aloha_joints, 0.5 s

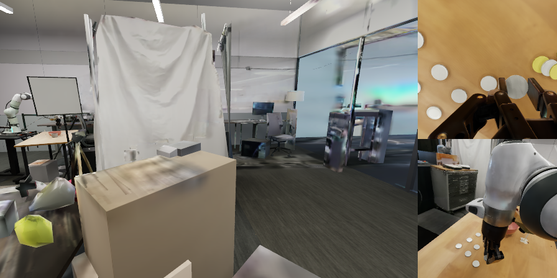R joints 15 29 5 -118 -8 148 -32, 556 206 83, 2 -3 -100, -86 52 -3, 27. Camera 2899 -3476 615, 7 98 -20, 100 -7 0
[0.267, 0.501, 0.089, -2.065, -0.147, 2.575, -0.558, 0.33]

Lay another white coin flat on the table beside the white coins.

[0.246, 0.531, 0.116, -2.013, -0.120, 2.538, -0.609, 0.00]
